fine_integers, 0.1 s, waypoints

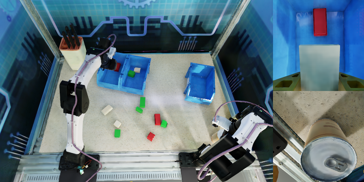R 96 -431 109, -1 2 -100, 79 -61 -2, 96. L 527 165 139, 45 -12 -89, -25 -97 0, 31. Camera -118 22 918, 51 -2 -86, -2 -100 1
9624,-43132,10884,-27966,-13837,-11,9646,52651,16463,13873,29705,-3741,7284,3127

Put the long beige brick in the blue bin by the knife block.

10645,-44244,7786,-28281,-13912,-78,9678,53853,16156,6840,30028,-3812,6420,0
